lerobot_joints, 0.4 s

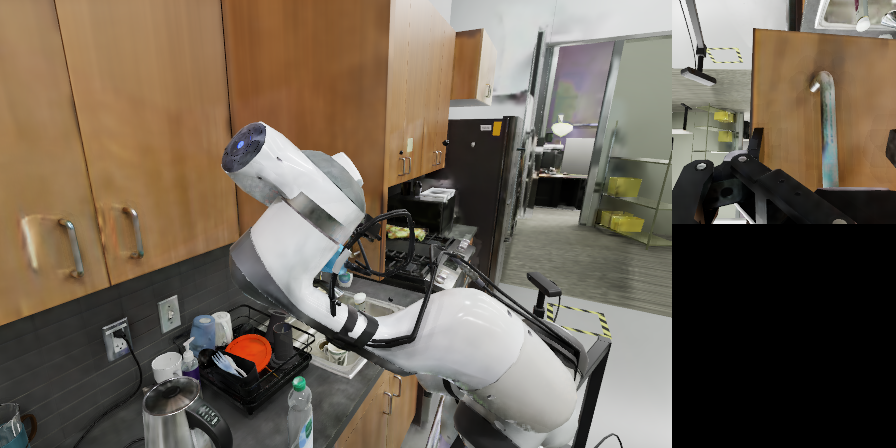R joints -59 -66 48 -86 -9 58 62, 238 159 603, -3 -84 -55, 100 -3 0, 89. Camera -34 741 802, 45 -85 -27, -88 -47 0
{"j1.pos": -59.3, "j2.pos": -65.9, "j3.pos": 48.4, "j4.pos": -85.7, "j5.pos": -9.1, "j6.pos": 58.4, "j7.pos": 62.3, "grip.pos": 100}

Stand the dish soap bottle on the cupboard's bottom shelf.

{"j1.pos": -63.9, "j2.pos": -65.8, "j3.pos": 53.5, "j4.pos": -80.2, "j5.pos": -9.1, "j6.pos": 60.2, "j7.pos": 62.0, "grip.pos": 100}
